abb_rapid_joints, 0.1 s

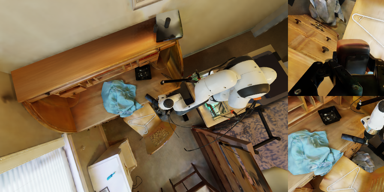R joints -39 26 25 -125 -23 149 60, 547 -124 55, 2 -2 -100, 84 55 1, 57. Camera 720 -140 1063, -6 -14 -99, -93 37 0
MoveAbsJ [-38.7,26.3,24.7,-125.4,-22.7,149.2,60.2], vmax, fine, tool0;
g_MoveTo 56.9;

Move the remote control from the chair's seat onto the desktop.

MoveAbsJ [-38.2,26.9,22.2,-122.4,-20.0,146.9,69.5], vmax, fine, tool0;
g_MoveTo 16.3;
